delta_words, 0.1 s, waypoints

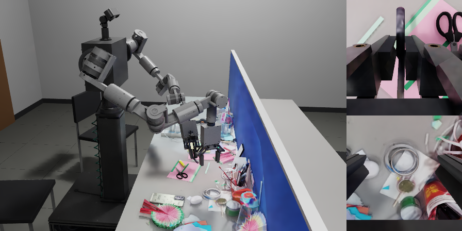R 179 757 1388, 0 100 1, 93 -1 36, 74. L 117 836 1616, 18 87 -47, -93 0 -36, 10. Camera 917, 0 34 94, 100 0 0

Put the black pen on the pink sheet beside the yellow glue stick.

R left 3 down 1 away 1 tipaway 0 open 1 L right 1 down 31 away 2 ccw 1 close 10
